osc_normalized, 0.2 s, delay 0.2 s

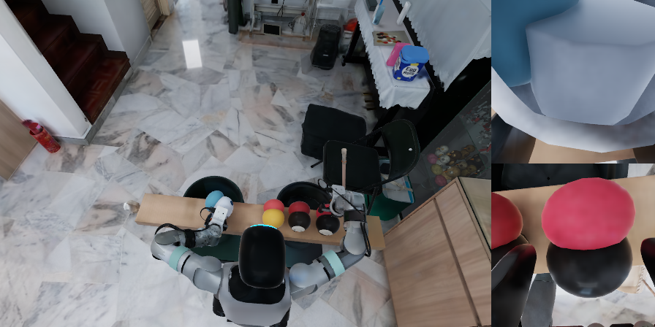R 299 -295 919, 22 -2 -98, -6 -100 1, 75. L 279 165 824, 73 3 -69, -20 -94 -26, 57. Camera -145 27 1869, 57 3 -82, 7 -100 1

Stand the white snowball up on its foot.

[0.000, 0.000, 0.000, 0.000, 0.000, 0.000, -1.00, -0.009, -0.016, -0.016, -0.075, -0.107, 0.048, -0.06]
